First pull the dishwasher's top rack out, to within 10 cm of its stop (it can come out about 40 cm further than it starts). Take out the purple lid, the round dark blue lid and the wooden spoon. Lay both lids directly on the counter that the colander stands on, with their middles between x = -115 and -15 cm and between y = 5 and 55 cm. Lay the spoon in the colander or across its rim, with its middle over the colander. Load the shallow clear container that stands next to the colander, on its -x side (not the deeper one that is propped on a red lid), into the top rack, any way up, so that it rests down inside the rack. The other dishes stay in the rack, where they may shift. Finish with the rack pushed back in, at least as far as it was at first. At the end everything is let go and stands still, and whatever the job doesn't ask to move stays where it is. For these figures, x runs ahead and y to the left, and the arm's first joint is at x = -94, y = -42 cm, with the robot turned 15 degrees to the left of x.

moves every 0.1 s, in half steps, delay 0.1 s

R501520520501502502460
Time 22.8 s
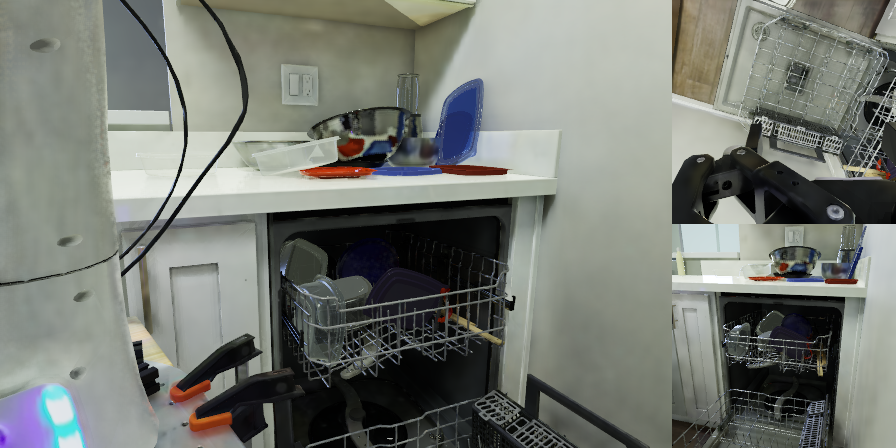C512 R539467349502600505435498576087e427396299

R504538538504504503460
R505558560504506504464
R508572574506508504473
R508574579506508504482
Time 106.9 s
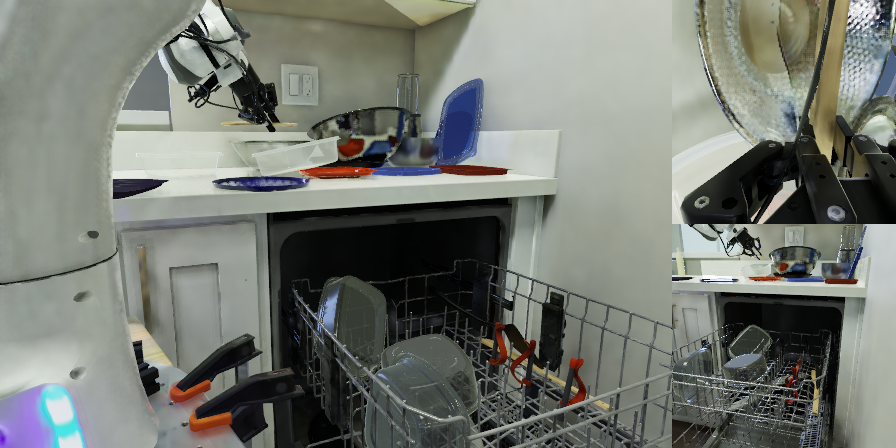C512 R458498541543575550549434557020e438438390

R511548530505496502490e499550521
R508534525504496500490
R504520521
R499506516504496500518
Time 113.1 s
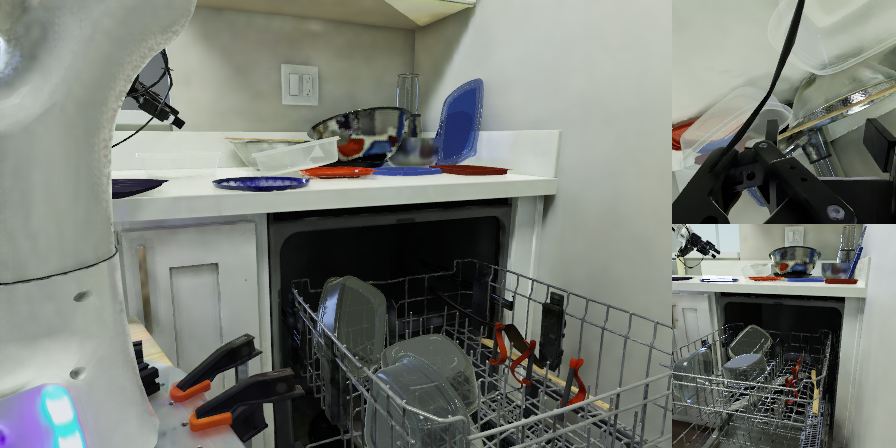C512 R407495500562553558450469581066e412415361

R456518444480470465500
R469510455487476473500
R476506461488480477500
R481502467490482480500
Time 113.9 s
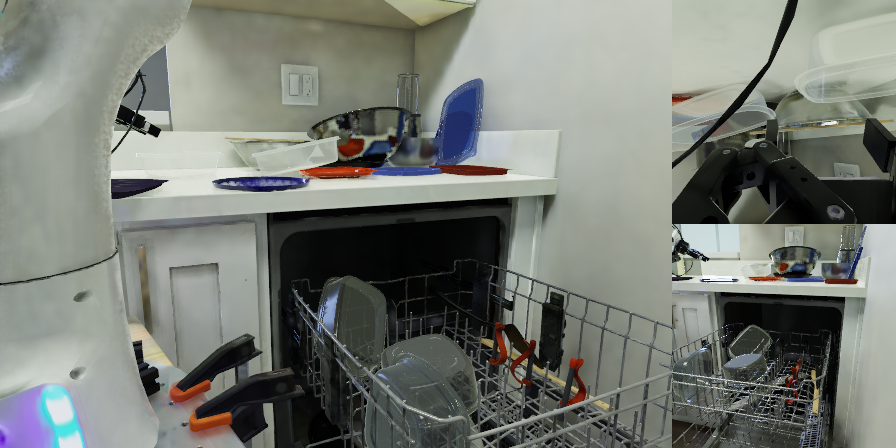C512 R397500491563547562432493573066e408415357

R490496480496488488500
R490496480496488488500
R489498479496488488500
R494496483497490490500
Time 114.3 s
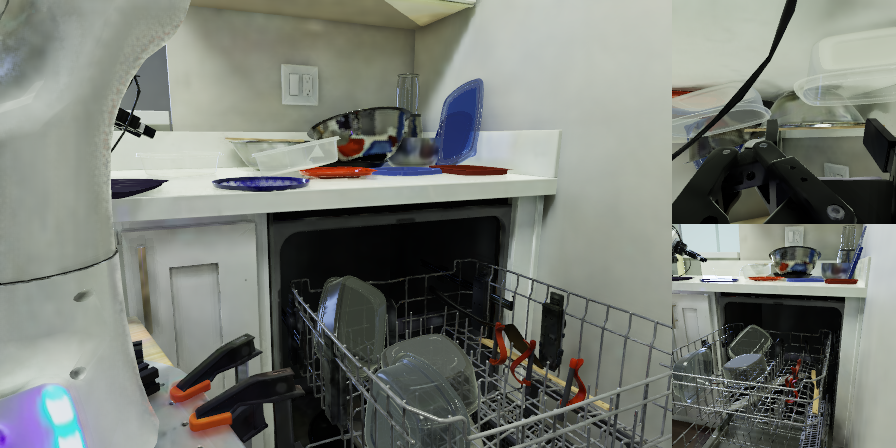C512 R395501489563545564430498571066e407415357

R497494486499492494500
R500490491500494496500
R503490492501494497500
R503490492501494497500
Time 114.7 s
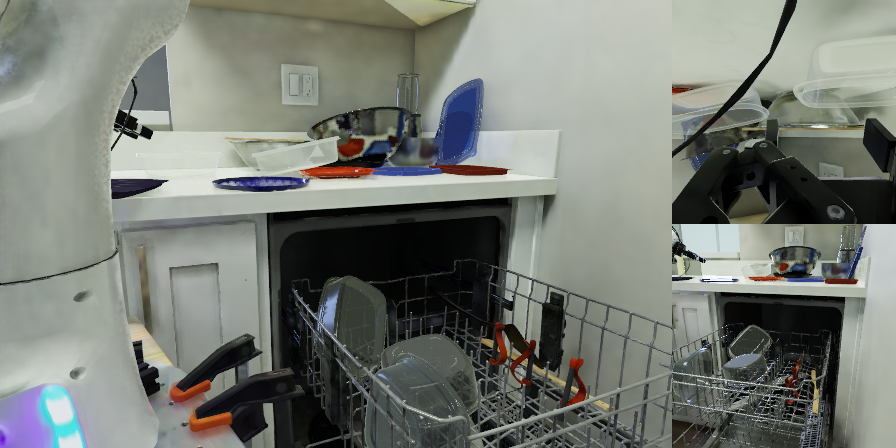C512 R394502489563545564429499570066e407415356

R503490492499494498500
R503492492
R501494493
R500496496
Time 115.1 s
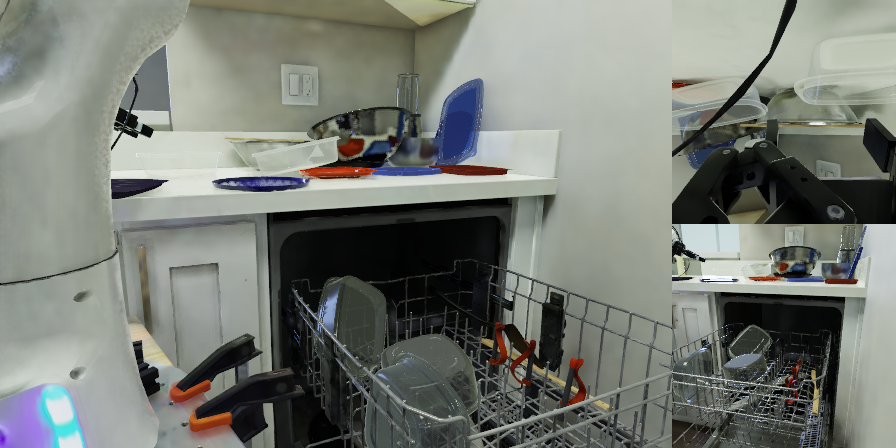C512 R395500488562544565427500569066e408414355

hold
hold
R500504504
R498504505
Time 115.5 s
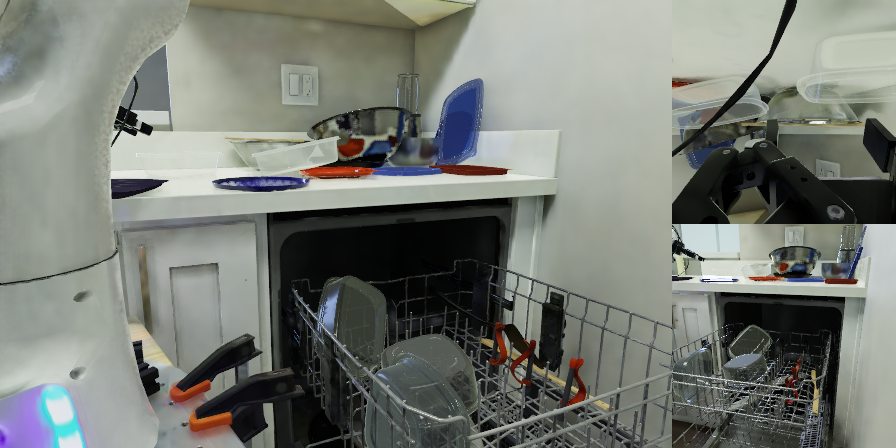C512 R395500487562544565427500568066e409413355

R498504505
R498504505
R498504505
R498504505
R500504504
R500502504
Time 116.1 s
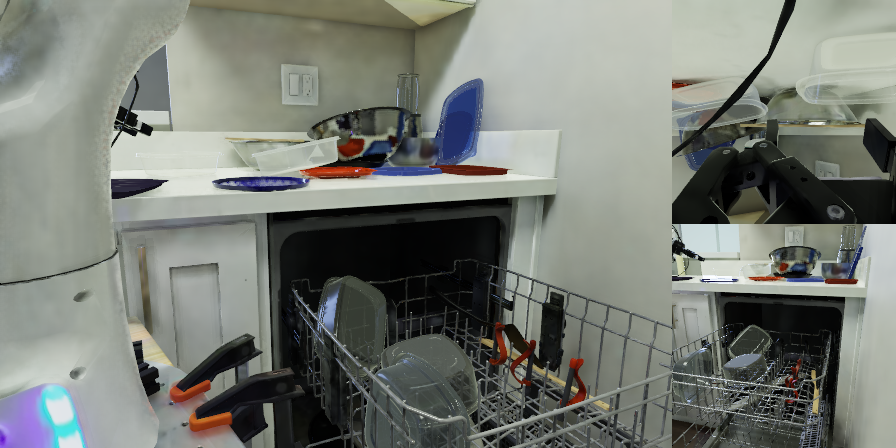C512 R395500487561545565427500568066e409413355

R499502503
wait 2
R519506520499496507500
R539510537497492517500
R562512552496488524500
R578512557495486530500
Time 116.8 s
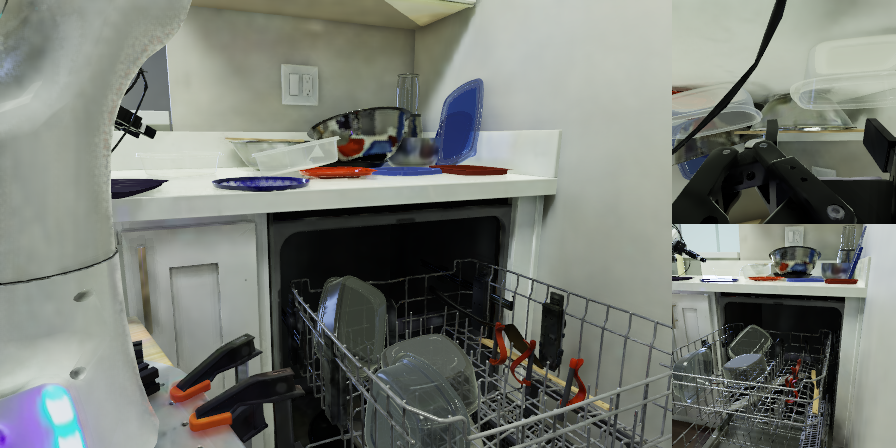C512 R398502492556549567425496565066e411412357

R578506548495486530500
R570512541495486530500
R560518535496486527500
R541516520496490518500
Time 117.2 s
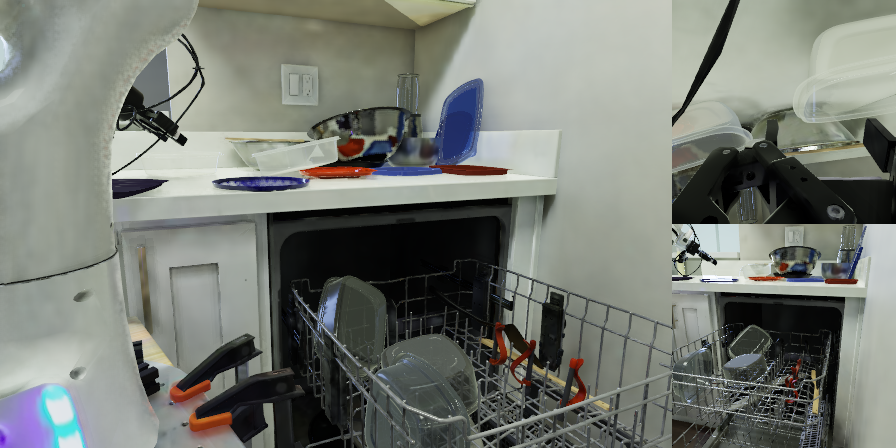C512 R409506502542558570421485560066e418412362

R527528513498494510500
R512536510
R504542509
R504540512
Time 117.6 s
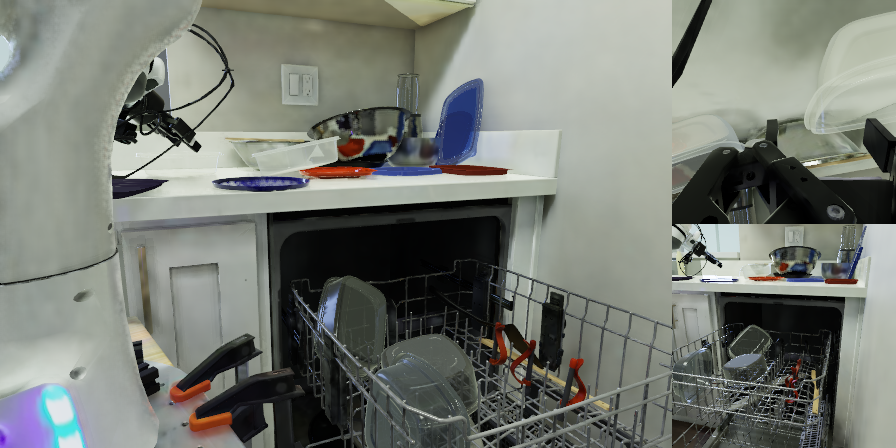C512 R413510504537561570420484557066e420413364

R505534515
R507524519
R506518521
R506514521
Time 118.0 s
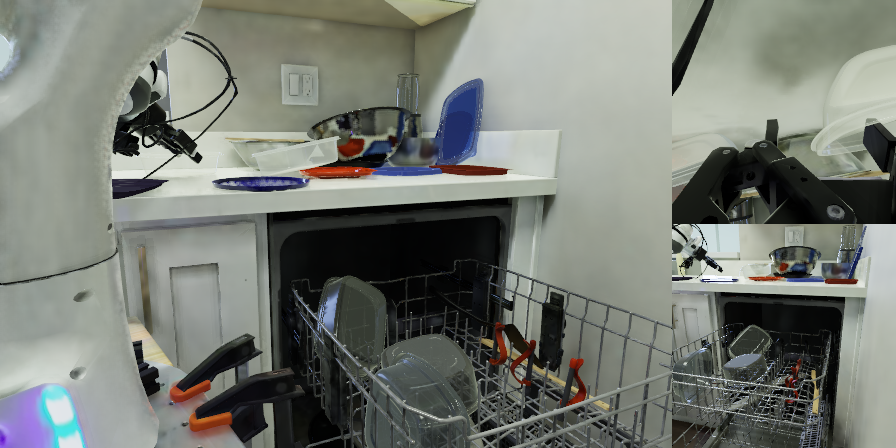C512 R413515504537562569420484558066e419415366

R504514522
R504514522
R504512521
R504508518
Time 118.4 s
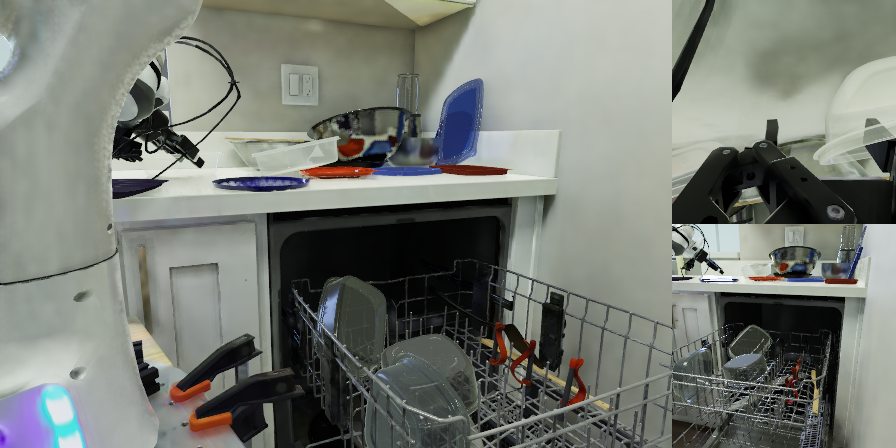C512 R414518505537562569420484558066e419417368

R504502516
R503498514504502500460
R502498513503502501460
R501500511503502501460
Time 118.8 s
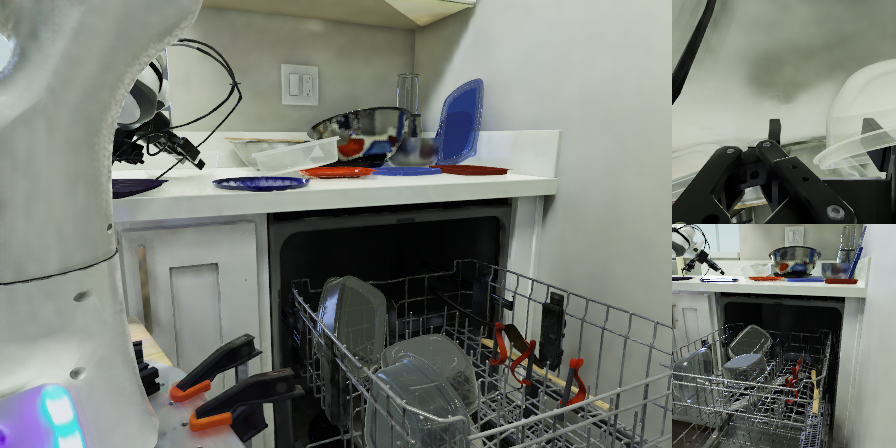C512 R414518506537562569420484557053e418418369

R503500510503502501460
R502502508503502501460
R501502506503502501465
R499500503503502501474
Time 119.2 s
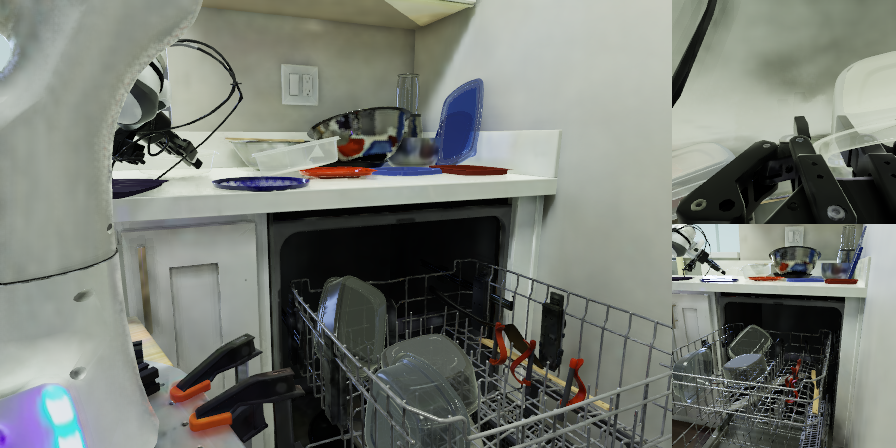C512 R414518507537561570420483558020e418418369

R501506497500502500480
R502510495499500498481
R502508495499500498481
R502508495
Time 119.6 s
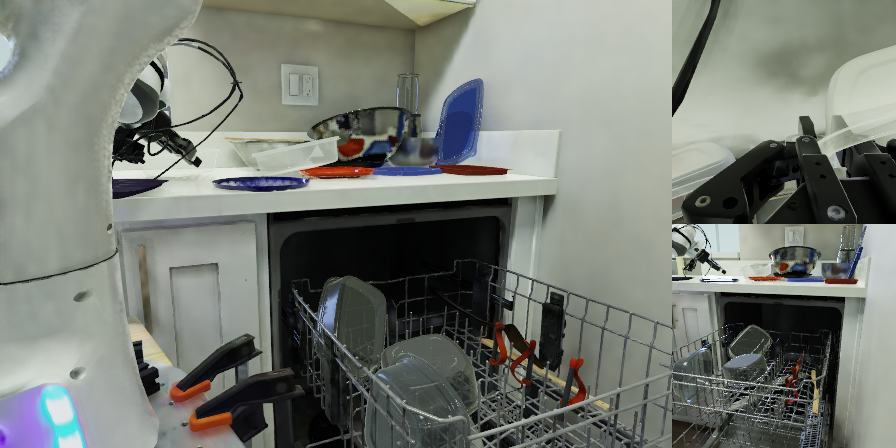C512 R414517508537561570421481558019e418418369

R502508495
R502506495
R502506495
R502506495
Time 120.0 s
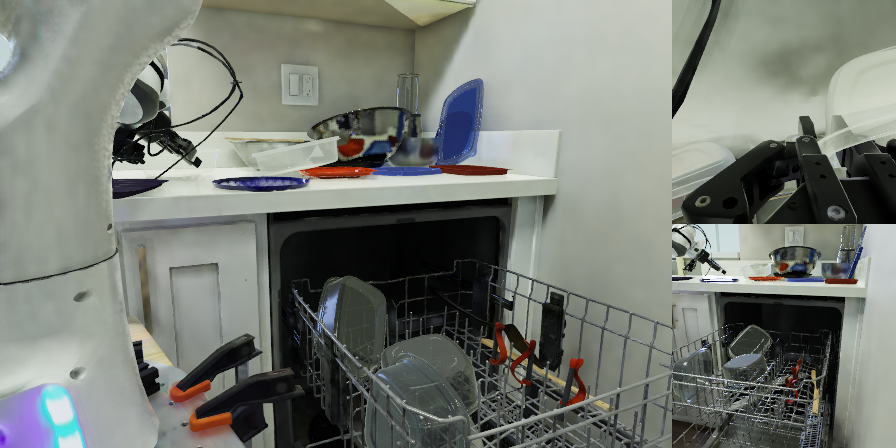C512 R414517508537560570421482558019e418418369

R502506495
R502506495
R502506495
R502506495
R502506495
R502506495
R502506495
R502506495
R502506495
R500506496
R500506496
R500506496
R502476486
R502448477
R505404462
R509362446
R526336427496504504482
